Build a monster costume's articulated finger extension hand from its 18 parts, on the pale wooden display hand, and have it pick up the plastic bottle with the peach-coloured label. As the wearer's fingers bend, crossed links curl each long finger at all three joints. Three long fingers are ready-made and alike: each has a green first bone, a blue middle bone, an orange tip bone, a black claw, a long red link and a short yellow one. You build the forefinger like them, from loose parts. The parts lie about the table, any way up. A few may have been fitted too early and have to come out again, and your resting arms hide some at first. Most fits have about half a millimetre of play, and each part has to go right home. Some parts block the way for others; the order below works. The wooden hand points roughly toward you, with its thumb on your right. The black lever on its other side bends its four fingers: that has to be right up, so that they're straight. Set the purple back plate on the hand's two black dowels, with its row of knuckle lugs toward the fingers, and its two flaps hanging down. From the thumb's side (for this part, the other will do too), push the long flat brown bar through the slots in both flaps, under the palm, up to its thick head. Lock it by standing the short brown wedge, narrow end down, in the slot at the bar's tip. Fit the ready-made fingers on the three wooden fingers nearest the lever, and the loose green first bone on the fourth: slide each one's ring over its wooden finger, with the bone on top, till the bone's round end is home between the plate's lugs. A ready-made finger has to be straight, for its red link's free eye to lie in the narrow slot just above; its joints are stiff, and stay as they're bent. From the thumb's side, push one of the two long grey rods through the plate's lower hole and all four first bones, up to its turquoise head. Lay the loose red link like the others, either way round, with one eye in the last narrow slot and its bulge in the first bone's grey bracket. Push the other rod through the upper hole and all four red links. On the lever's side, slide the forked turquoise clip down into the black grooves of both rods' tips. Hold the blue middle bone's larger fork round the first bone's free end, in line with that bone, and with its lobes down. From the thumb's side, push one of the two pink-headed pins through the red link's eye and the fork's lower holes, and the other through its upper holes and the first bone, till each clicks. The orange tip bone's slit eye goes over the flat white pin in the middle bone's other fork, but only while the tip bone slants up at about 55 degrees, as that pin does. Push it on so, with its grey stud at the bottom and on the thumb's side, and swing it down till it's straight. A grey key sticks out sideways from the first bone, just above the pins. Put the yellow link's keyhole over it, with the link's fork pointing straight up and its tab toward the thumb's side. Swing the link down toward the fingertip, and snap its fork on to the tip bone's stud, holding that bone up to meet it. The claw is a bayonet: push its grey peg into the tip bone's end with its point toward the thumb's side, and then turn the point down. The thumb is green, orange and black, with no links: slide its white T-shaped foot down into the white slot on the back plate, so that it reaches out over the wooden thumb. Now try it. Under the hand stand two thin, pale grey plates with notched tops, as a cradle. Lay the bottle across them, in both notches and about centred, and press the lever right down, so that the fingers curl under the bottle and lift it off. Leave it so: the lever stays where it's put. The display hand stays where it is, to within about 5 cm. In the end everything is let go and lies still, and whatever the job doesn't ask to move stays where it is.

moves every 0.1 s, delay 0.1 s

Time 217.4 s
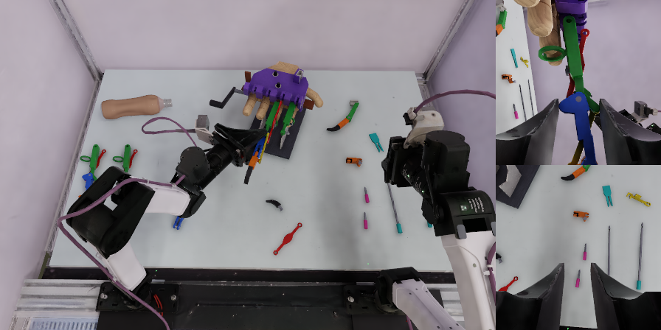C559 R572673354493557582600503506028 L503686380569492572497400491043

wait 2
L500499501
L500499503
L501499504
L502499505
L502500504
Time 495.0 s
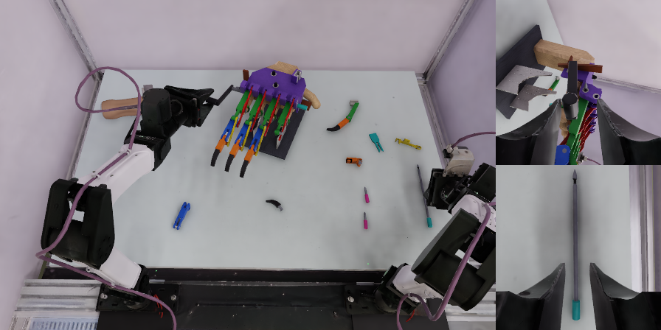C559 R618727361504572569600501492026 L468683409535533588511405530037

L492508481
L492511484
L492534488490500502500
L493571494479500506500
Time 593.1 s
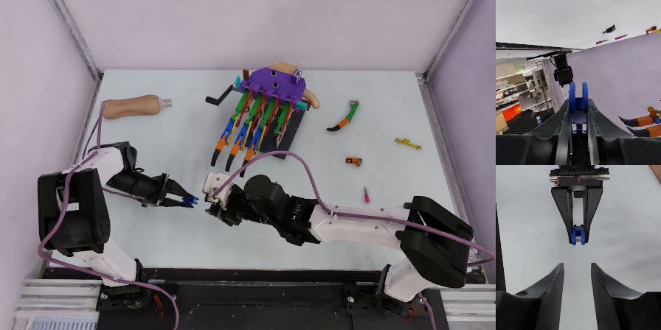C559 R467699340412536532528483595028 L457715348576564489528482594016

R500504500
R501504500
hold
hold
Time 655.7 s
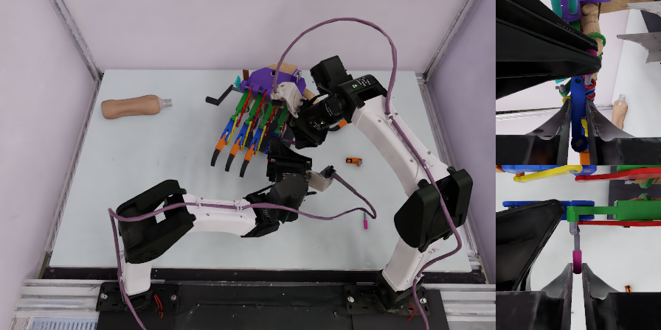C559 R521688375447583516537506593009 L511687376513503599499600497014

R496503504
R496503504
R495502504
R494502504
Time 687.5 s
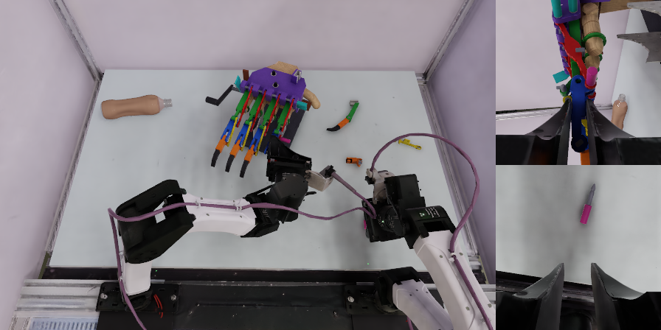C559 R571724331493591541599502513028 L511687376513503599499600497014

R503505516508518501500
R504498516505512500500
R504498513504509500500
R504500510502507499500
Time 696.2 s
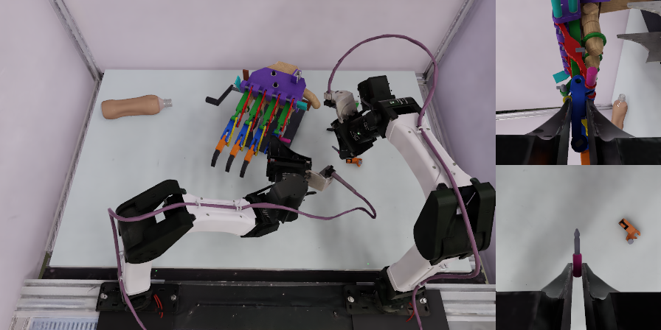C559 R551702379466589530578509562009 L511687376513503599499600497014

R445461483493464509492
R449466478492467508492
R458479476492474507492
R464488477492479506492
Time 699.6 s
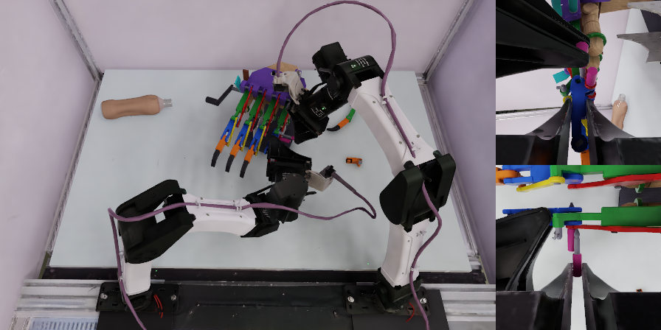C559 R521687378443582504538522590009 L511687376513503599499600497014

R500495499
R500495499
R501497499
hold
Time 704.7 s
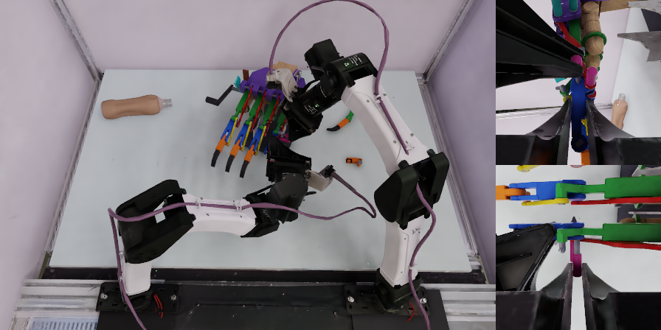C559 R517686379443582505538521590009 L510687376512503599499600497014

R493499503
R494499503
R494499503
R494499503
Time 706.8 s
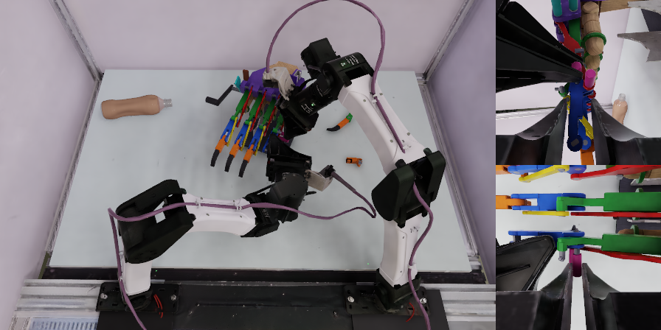C559 R515685380441581505537521590009 L511687376513503599499600497021

R505500497
R505499497
R505499497
R504499496
R504499496
R504499496
R504499496
R504498496
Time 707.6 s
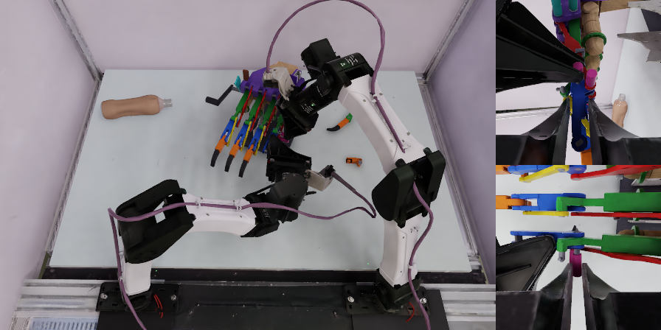C559 R515686380441581505537522590009 L511687376513503599499600497018

R503498496
R503498497
R503499497
R502500497
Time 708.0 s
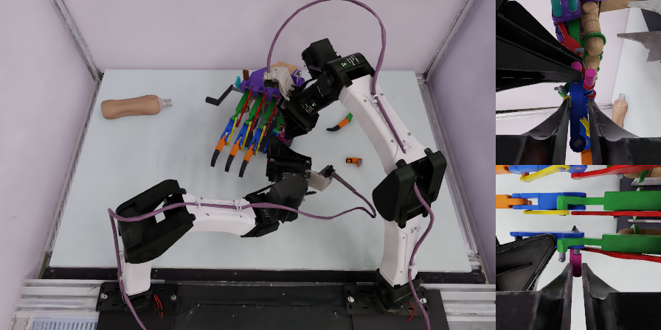C559 R515685380441580505537522590009 L511687376513503599499600497018

R502500497
R502500498
R501500498
R501500498
R501500498
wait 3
R500500499
R499500500
R498500501
R498500501
R497500502
R496500503
R496499503
R496499503
R496499503
R496499504
R496499504
R495500504
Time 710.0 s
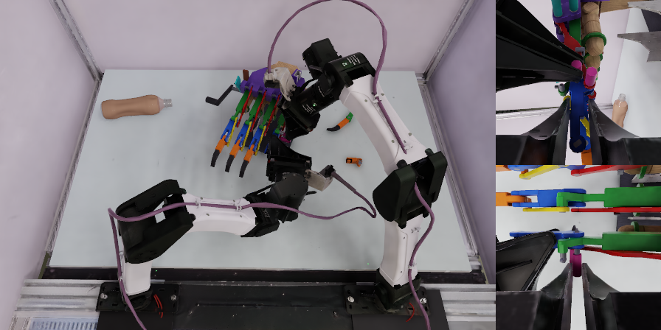C559 R516685380442581505537521590009 L511686376513503599499600497018

R496500503
R496500503
R496500503
R496500503
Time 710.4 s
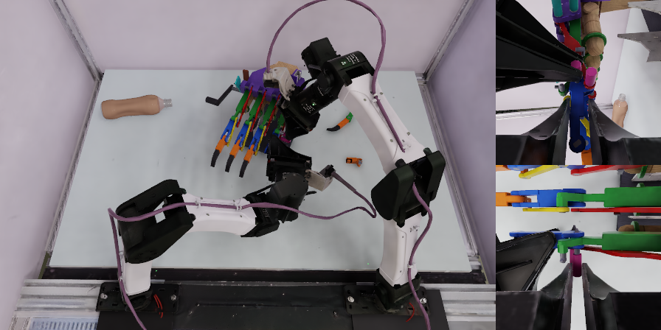C559 R516685380443582504538522590009 L511686376513503599499600497018

R496500502
R497500502
R497500502
R497500502
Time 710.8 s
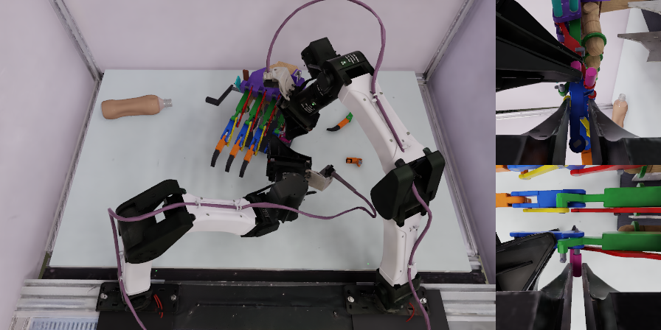C559 R515685380442582504538522590009 L511686376513503599499600497018

R497500502
R497500502
R497500502
R498500502
R498500502
R499501502
R499500502
R499501502
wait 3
R499501502
R498502502
R498502502
R498503502
R498503502
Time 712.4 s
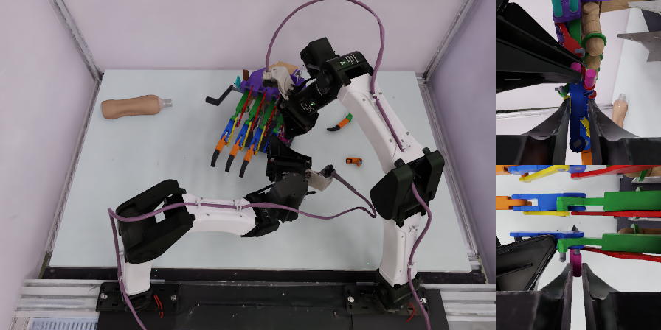C559 R515685380442581505538522590009 L511686376513503599499600497018

R498503502
R499503501
R499503501
R499502501
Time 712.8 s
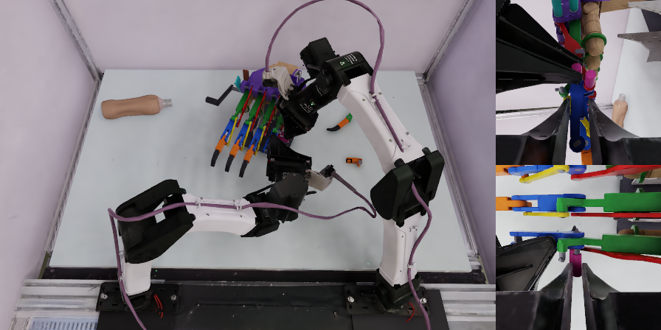C559 R514685380441581505537522590009 L511686376513503599499600497018

R501502500
R502502500
R502502500
R502502500
R502502500
R502502500
R502502500
R502502499
R502502500
R502502500
R502502500
R502502500
R502502500
R502501500
R502501500
R502501499
R502501499
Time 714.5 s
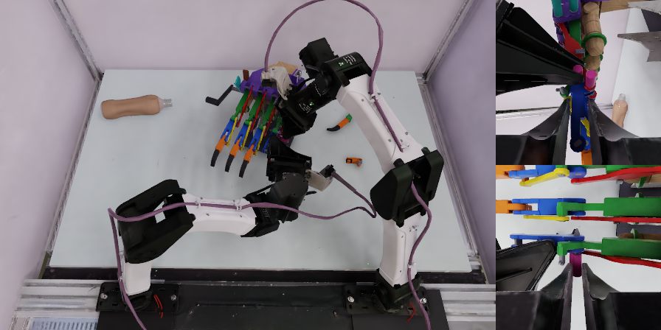C559 R514686381441581505537521590009 L511686376513503599499600497018

R502501499
R502501499
R502501499
R501501499500501499508
R501500499 L500501500
R501500499500500499514 L500501500500500500508
L500501500500500500508
R500498499500500500496 L500501500500500500506
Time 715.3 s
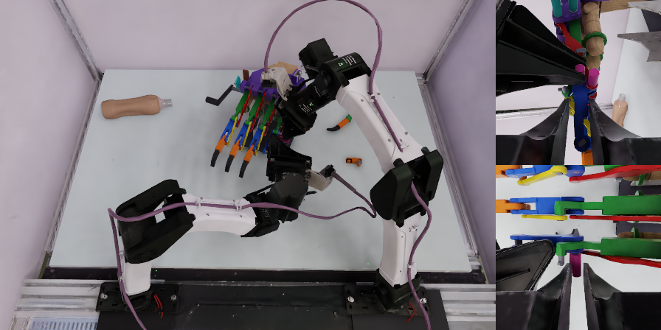C559 R514686381442581505538521590016 L511686376513503599499600497022

R499498498500500500489
R499498498500499500493
R499498499
R500498499
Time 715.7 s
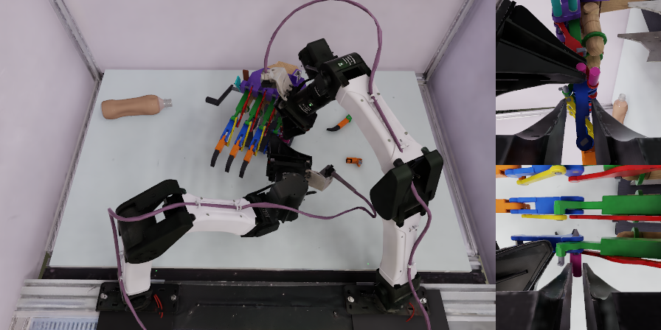C559 R514686381442581506538521590010 L511686376513503599499600497025

R499498499
R500498499500500501505
R500498499500500501505
R500498499
R500498499
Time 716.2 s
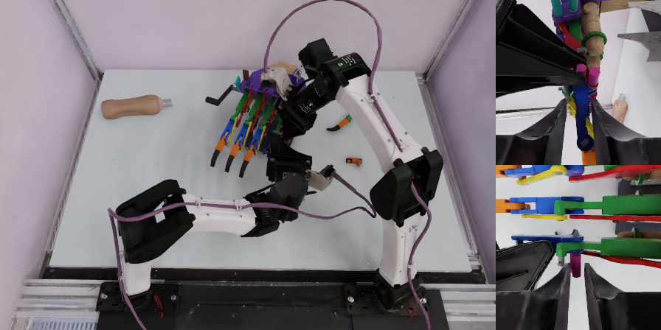C559 R514686381442581506538521590014 L511686376513503599499600497025

R500498499
R500498499
R500498499
R500498499
R500498499
R500498499
R500498499
R500498499
R500498499
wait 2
R507496498 L498501491
R514494496 L497501481
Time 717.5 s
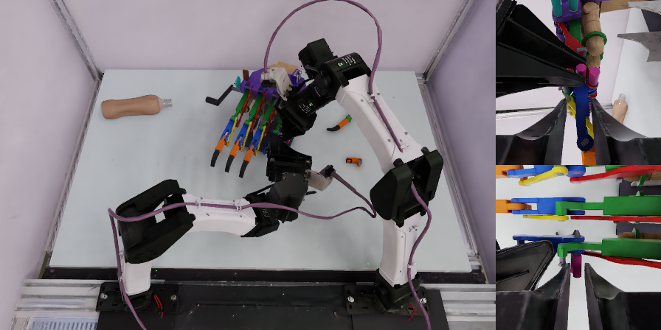C559 R514686380442581505538521590014 L511687376513503599499600497025

R521490495 L496500473
R526488496 L495495470
R532488498496503498500 L493490468501498497500
R535488499494506497500 L491491466501496496500
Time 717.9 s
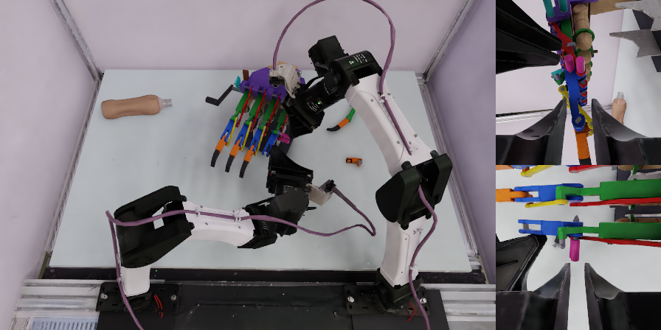C559 R519683380441580507539521590014 L511689368516504599496600497025

R533497502488516496506 L497490472498500496500
R531512504482525494506 L503491478496503496500
R529528504475534493509 L513487497488513495500
R529535507472540491505 L523484512481521493500
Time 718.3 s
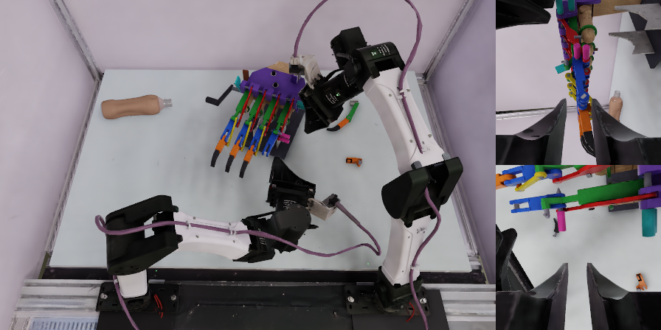C559 R528678381442581510552527581020 L512687359520504598499600496025

R531542509470544491508 L526483515473527491505
R531542512471547490505 L523485512467530489505
R530544513472548490508 L514495497461529491500
R529544515474549490505 L509505484457529492500
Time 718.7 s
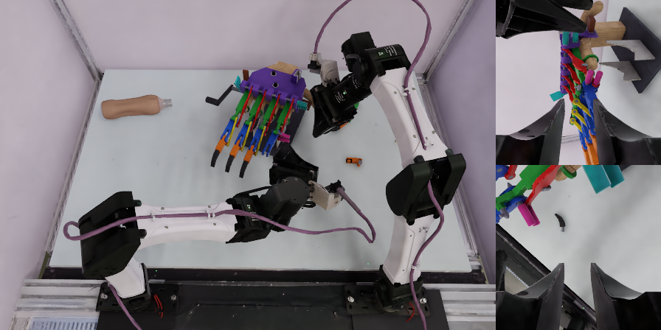C559 R536685382450586510578540547028 L518679364543520588507596474029

R529544515475550490508 L505510471453526493500
R530543516476550490505 L500512463451524494500
R532543517478551490508 L501512458449520494500
R532544517478551491505 L503510455448518494500
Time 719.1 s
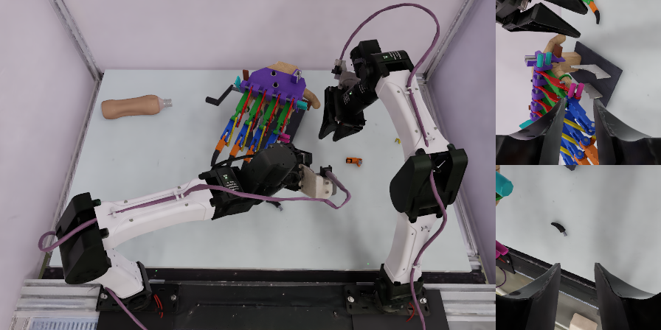C559 R544693384459591511591541499037 L520678360563545563505578438030

R533545515479551491508 L514514462451514495500
R533544515480551490505 L525521470454512496500
R535545514481552490508 L530530479460509499500
R536545514481552490505 L528534484464507501500
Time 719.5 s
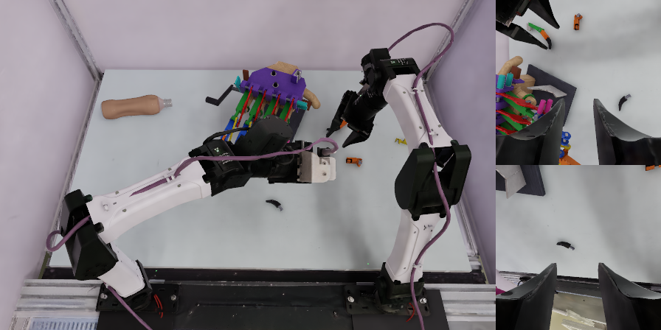C559 R552701387468594512581533451045 L525677352575558532501548412030

R538546512482553489500 L515523488474505501500
R540546512483553489500 L507507491484503499500
R541547509483553488500 L501498494491501499500
R543547508484553488500 L500495496494501499500
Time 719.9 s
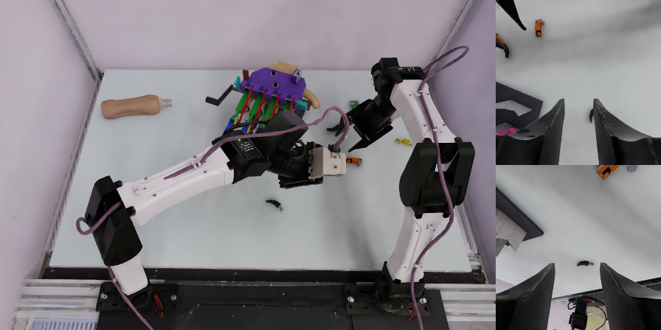C559 R561709390478597511549521416049 L530686349574565515496527404030

R543546506485550488500 L500495498495500500500
R543545503486547488500 L500495499496500500500
R539541501488541489500 L500497501
R536537499489535489500 L499503501
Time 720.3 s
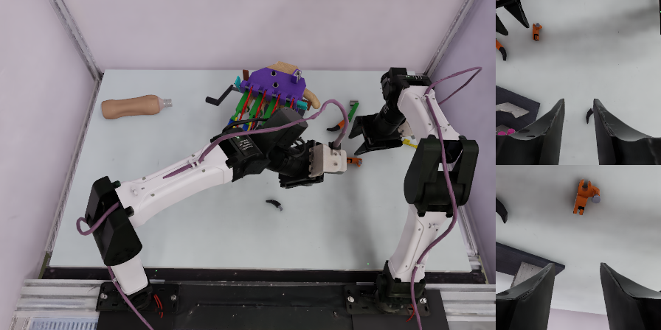C559 R571717391487599508508510401049 L530683348576564513496524403030

R527531498491524490500 L499507501
R520525497492515492500 L499506500
R515523496492508493500 L500502500
R513522494492505494500
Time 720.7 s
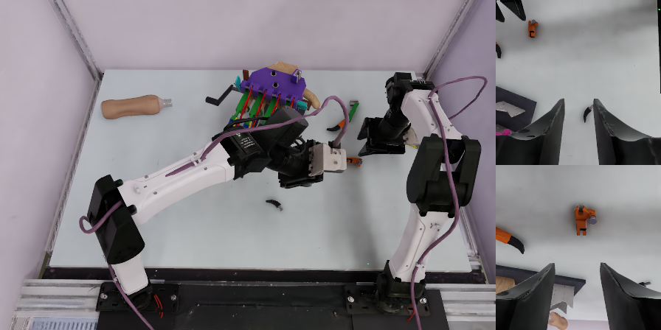C559 R576720392492599509486507401049 L530685349574566511496522402030

R512521493492504494500 L501498501
R512521492492503494500 L500498501
R511519492492502494500 L501498501
R508512493494501496500 L501498501
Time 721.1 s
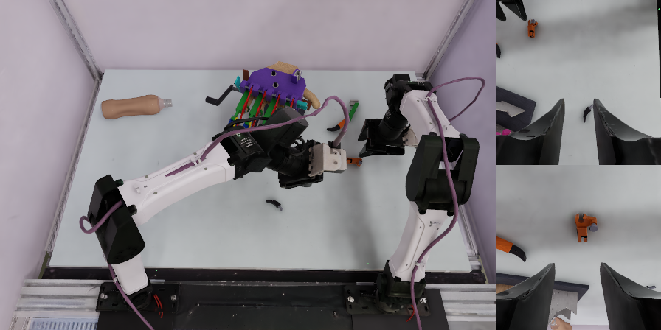C559 R577723392494600506483505402049 L530685349574566511496521402030

R505505495497500497500 L500498501
R502499496 L500498501
R500498497 L501498500
R499497497
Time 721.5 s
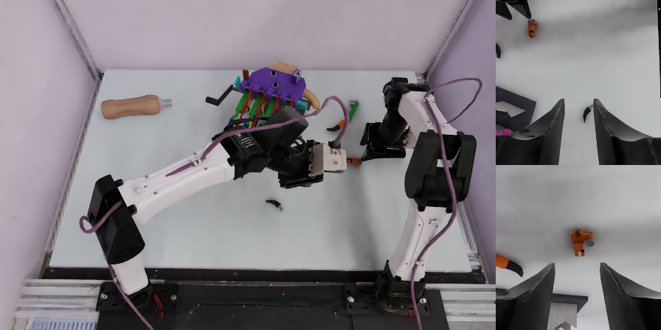C559 R579726391498600502482502402049 L530685349574566511496521402030

R499497498
R498497499
R498497499
R499497500
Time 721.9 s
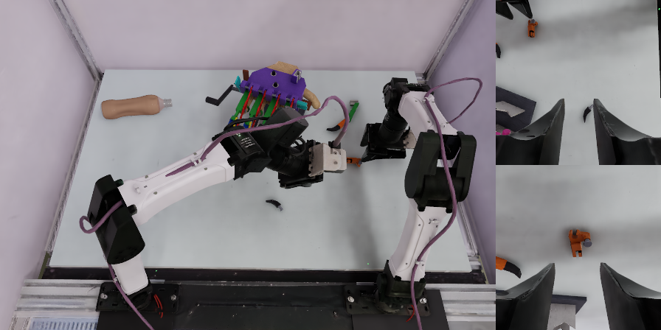C559 R579726390498600501482501402049 L530685349574566511496521402030

R499497501
R499497501
R499496501
R499497501
R499497501
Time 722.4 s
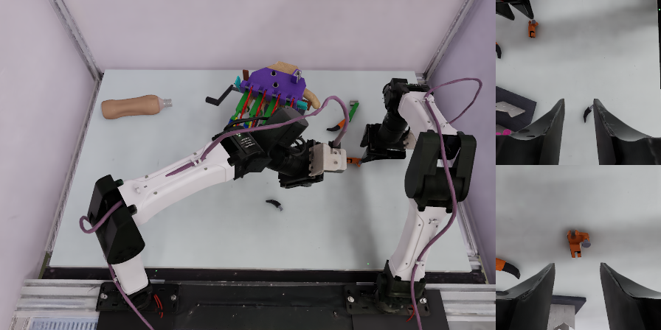C559 R579727390498600501482500402049 L530685349574566512496522402030

R499497501
R499497502
R499497502
R499497502
R499498502
R499499501
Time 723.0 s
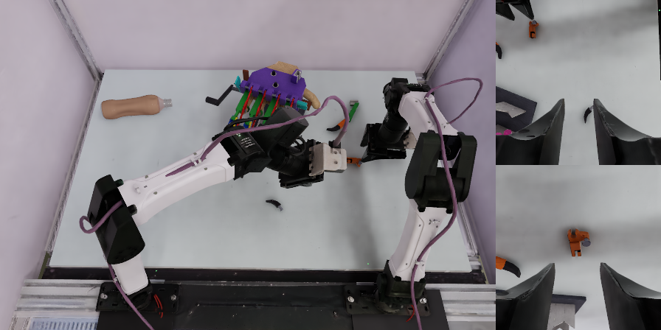C559 R579726390498600501482501402049 L530685349574566512496522403030

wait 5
R501511500500502500500
R502519499500503499500
R502520499500504499500
R502520501500504499500
